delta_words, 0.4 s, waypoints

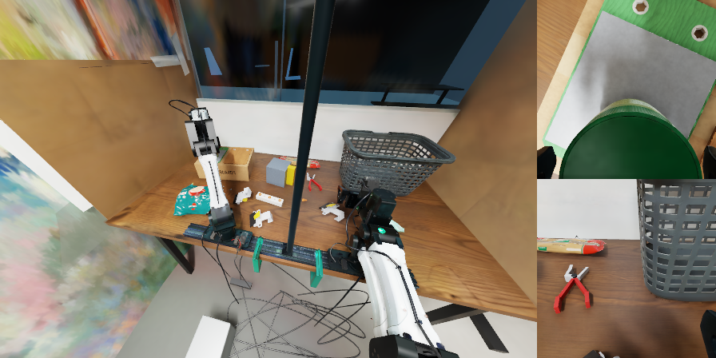R 358 437 466, 16 16 98, 99 2 -16, 110. L -353 441 833, -12 92 38, 95 0 31, 95. Camera 621, 0 63 78, 100 0 0

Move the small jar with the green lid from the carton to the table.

R right 0 L up 5 tipaway 1 open 1
